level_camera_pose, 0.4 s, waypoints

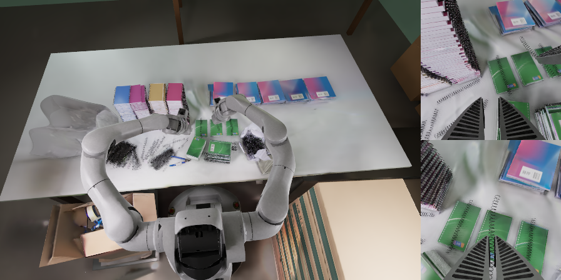R 27 1206 790, -14 93 35, 94 1 35, 8. L -146 1158 705, 11 89 45, 97 0 -23, 27. Camera 1310, -1 88 48, 100 1 0
R507801448486593535594501535008 L463789426511589545597500477027

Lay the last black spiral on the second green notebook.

R506813448491593536598501521002 L463790426510589545597500477029
